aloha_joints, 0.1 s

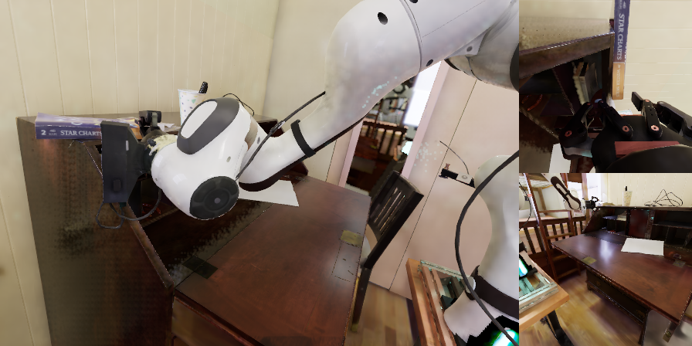R joints 46 37 -27 -96 -108 128 -127, 805 171 268, 89 -45 0, 0 0 100, 57. Camera 347 590 417, 33 -88 -33, -91 -40 15
[0.797, 0.640, -0.469, -1.669, -1.890, 2.228, -2.211, 0.65]

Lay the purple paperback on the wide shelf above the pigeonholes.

[0.784, 0.631, -0.474, -1.679, -1.956, 2.267, -2.173, 0.64]
